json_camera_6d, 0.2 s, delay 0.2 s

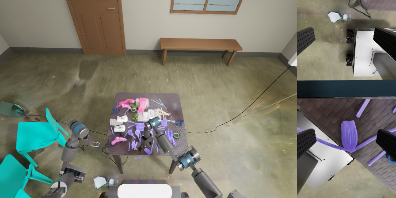R -21 416 1295, -4 66 75, 72 -50 48, 93. L -420 378 1131, 0 66 75, 100 -1 1, 93. Camera 1290, 2 -66 -75
{"right": {"position": [-0.021, 0.416, 1.295], "rotation": [-0.695, -0.555, 0.458, 0.718, -0.501, 0.482], "gripper": 0.093}, "left": {"position": [-0.420, 0.378, 1.131], "rotation": [-0.013, -0.751, 0.660, 1.000, -0.007, 0.012], "gripper": 0.093}}

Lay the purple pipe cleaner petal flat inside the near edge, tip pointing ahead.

{"right": {"position": [-0.017, 0.419, 1.299], "rotation": [-0.696, -0.554, 0.456, 0.717, -0.505, 0.480], "gripper": 0.052}, "left": {"position": [-0.420, 0.378, 1.131], "rotation": [-0.013, -0.751, 0.660, 1.000, -0.008, 0.012], "gripper": 0.093}}
